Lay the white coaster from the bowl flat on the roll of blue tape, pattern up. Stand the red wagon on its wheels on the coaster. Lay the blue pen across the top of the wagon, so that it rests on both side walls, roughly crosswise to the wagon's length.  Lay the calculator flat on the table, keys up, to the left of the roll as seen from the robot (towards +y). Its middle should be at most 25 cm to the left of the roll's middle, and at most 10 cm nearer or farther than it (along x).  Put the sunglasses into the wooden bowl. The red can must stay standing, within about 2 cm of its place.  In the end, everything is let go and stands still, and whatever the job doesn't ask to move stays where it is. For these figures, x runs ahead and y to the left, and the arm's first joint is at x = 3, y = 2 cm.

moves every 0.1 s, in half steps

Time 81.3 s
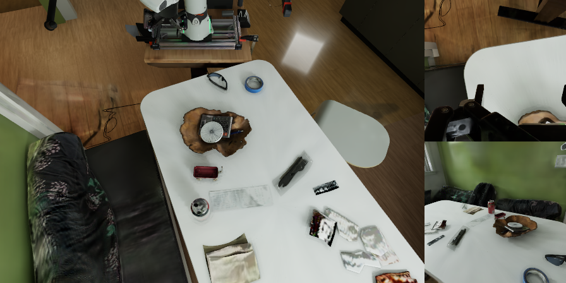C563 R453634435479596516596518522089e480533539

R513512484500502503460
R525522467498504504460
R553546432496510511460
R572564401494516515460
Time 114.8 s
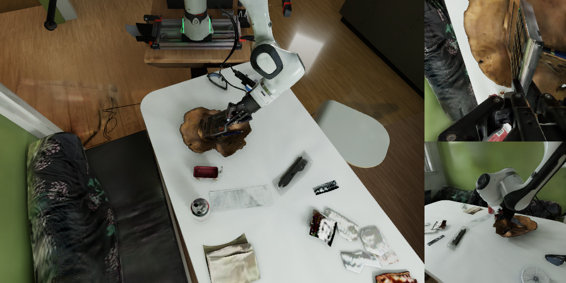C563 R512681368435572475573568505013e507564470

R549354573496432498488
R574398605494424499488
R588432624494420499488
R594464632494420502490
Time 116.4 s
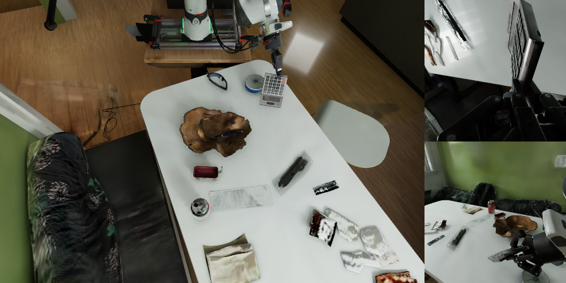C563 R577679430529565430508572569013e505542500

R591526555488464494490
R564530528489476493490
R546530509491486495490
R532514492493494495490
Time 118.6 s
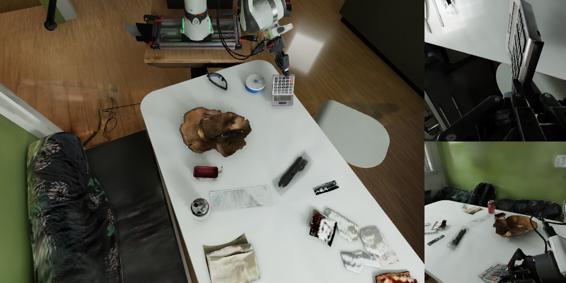C563 R587687436542560432500575566013e511546496

R501554504
R503552510
R505550516
R505546522
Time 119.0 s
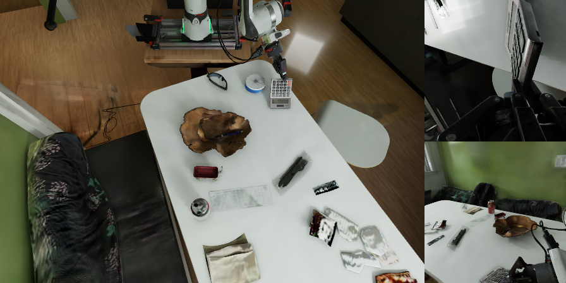C563 R588693437542559431500576565013e515550492

R504550527
R499560534
R495568538507502502490
R491574540508502504490
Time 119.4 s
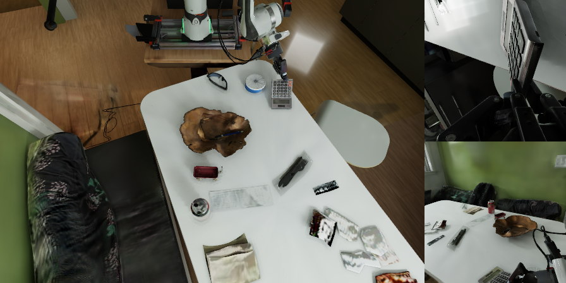C563 R589697439543557430501578563014e518552491

R489578540510502502490
R486576537510502502490
R486574534511502504490
R486568527511502504490
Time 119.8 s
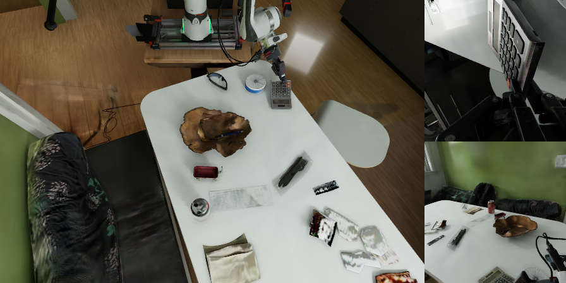C563 R589702442543556429500578563016e521556490

R488562523511504504490
R487554518511504504490
R487546516511504504490
R487540516510504502517
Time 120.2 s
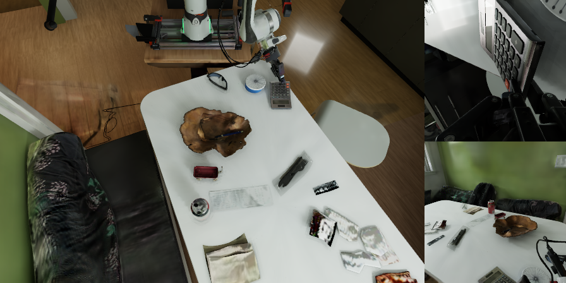C563 R589705442543557430500578563017e523558488

R487536513510504502517
R487536513510504502517
R490528510508502504508
R497514503
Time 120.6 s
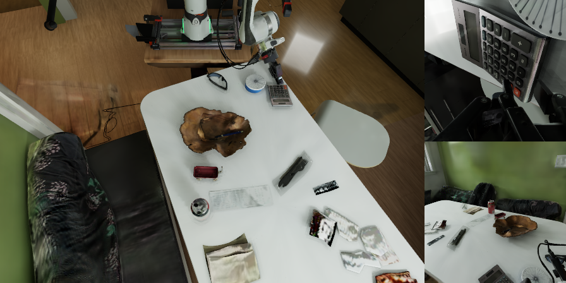C563 R588710444542560431500576566034e524560487

hold
R500494497
R499492498
R498492501
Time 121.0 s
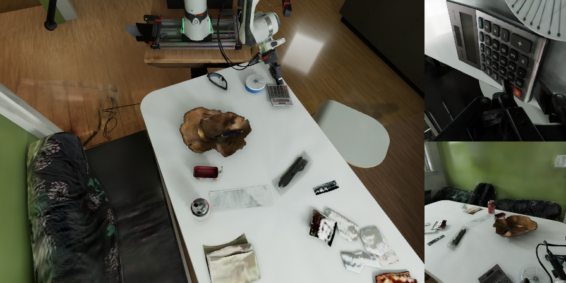C563 R588710444541561432501574567034e524560486

R498492501
R498492501
R497492500
R497492500
R497494500
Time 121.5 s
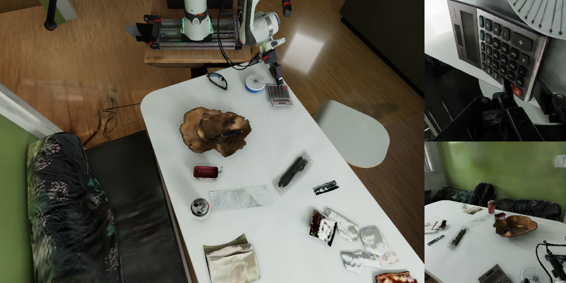C563 R588710444541561432500575567034e524560486

R497494500
R496496501
R496498501
R494500502
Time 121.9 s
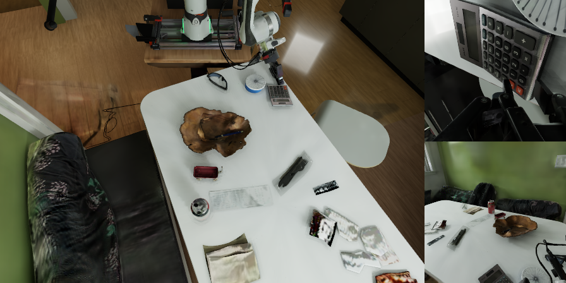C563 R588709444542560432500575566034e523560486

R494500502
R496500501
hold
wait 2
R493500508
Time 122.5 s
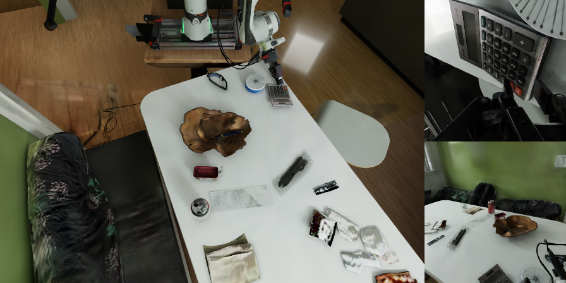C563 R588709444541561432500575566034e523559486

R487500518
R485490525
R485480530
R490438523497500497540
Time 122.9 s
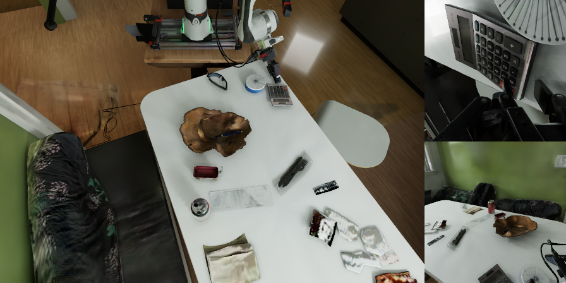C563 R585709448540562433499574567035e522557488

R494402515496500495540
R480380485499502498540
R460370460500504503533
R428392417506512513523
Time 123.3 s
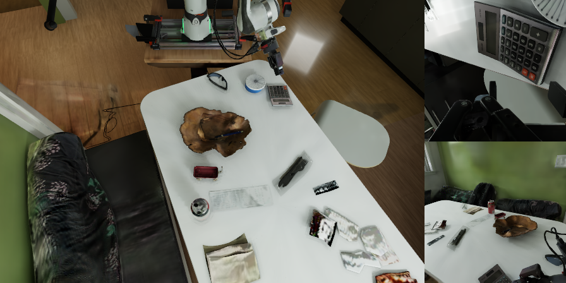C563 R583695445539562432500574568069e514548495

R403418386510520522514
R389452366515526529505
R393476358519530533500
R402492356522530534500
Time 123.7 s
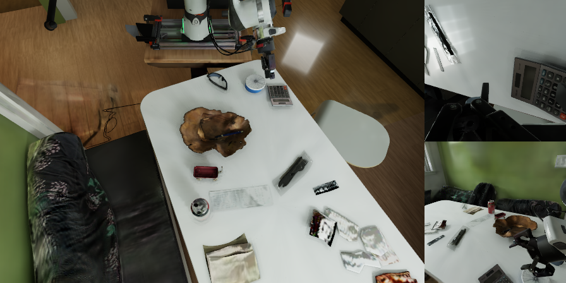C563 R564685426518572433500569573079e503542498

R409502355523530535500
R410508354523528535500
R411518351523526535500
R409524350522522531500
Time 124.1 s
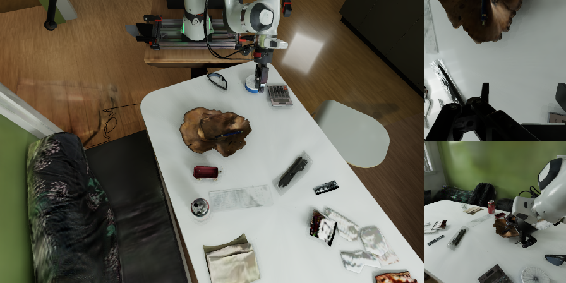C563 R548682405493580440502560580079e500544493

R407528346520520528500
R403530342519512518500
R400530339520506512500
R399530337522500505500
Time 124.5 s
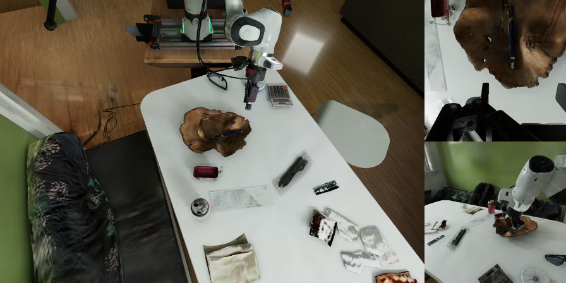C563 R532681384481584450505552585079e498548484

R401530336524498501500
R405530338527496499500
R410532338529496497500
R412534340532496498500
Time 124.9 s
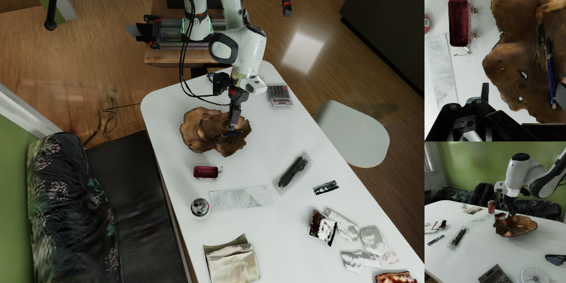C563 R514680361482590461505541591079e490555473

R413536339534498498500
R419542342533498496500
R423548344532500495500
R436566364529500495500
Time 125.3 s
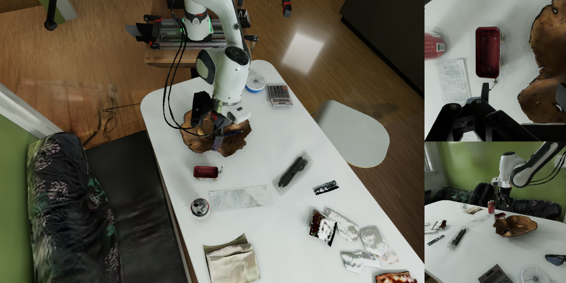C563 R498679341482595475505527596079e481567462

R448582382525500496500
R473592416519500495500
R490592444515500496500
R502576468510500497500
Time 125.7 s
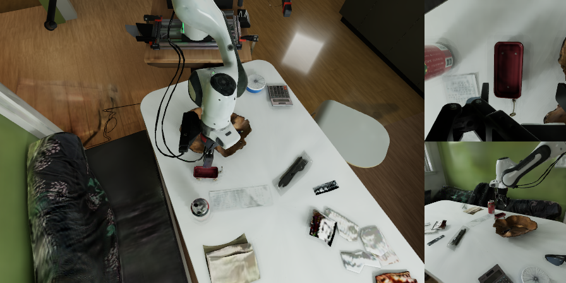C563 R492686329484597482505519598079e479583453

R508556481507502499500
R507538489
R506530495
R506528501
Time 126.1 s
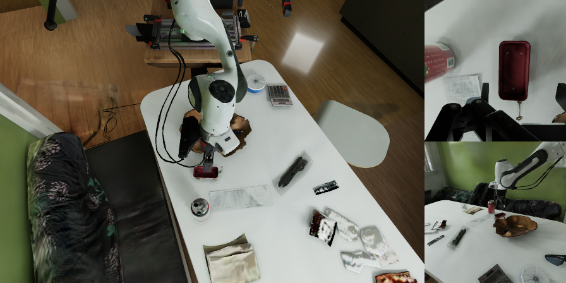C563 R492688327485597482506519598079e479588451

R505532503506500501500
R506530501
R503522497
R500510497
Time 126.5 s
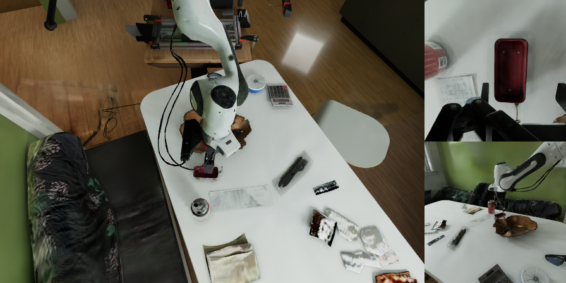C563 R493692328485598485506517598079e480591450

hold
R499494498
R498492501
R500494503
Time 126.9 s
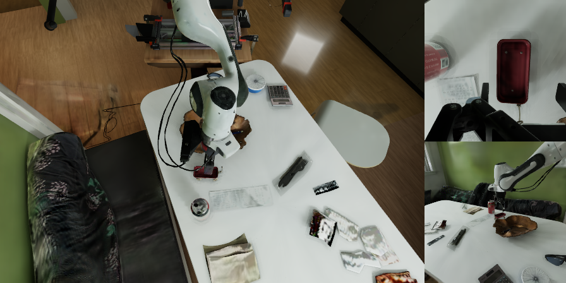C563 R493692327485598484506517598079e480592450

R501498504
R501498504
R501498504
R498498504
R498498504
R498498504
R498498504
R498498504
R498498504
R498498504
R498498504
R498498504
R496518498
R495538491
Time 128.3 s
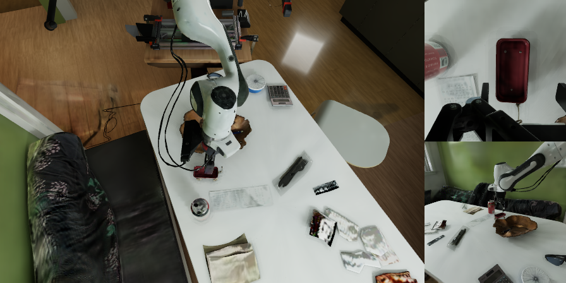C563 R493692328485598485506516598079e480592450

R493562485
R491582476
R490580469
R491570464
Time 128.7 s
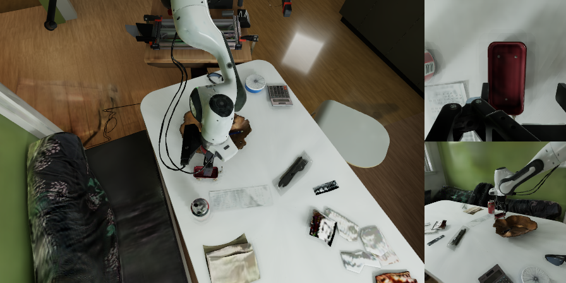C563 R492701329485598487506514599079e480596449

R495548463493500501500
R500528464493498501500
R501514466491498502500
R502510470494498502500
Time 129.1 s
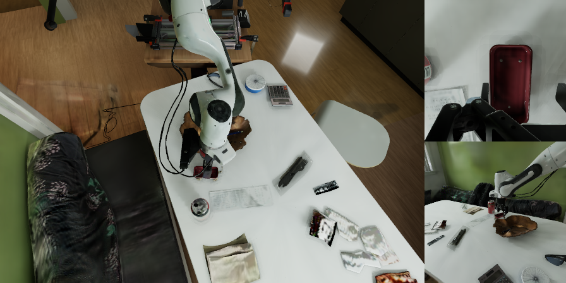C563 R492704327485598487506514599079e480601448

R501510473494500502500
R501512476494500502500
R498518476
R496518475
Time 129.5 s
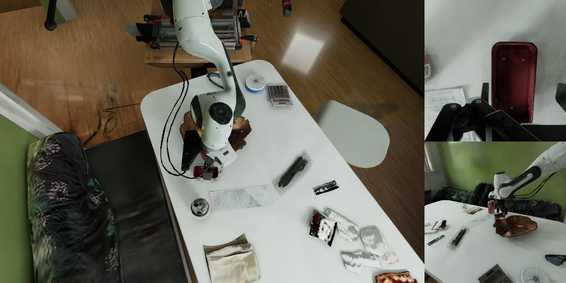C563 R492707327485598487506514599079e481604447

R491514476
R491510479
R491502479
R493494482
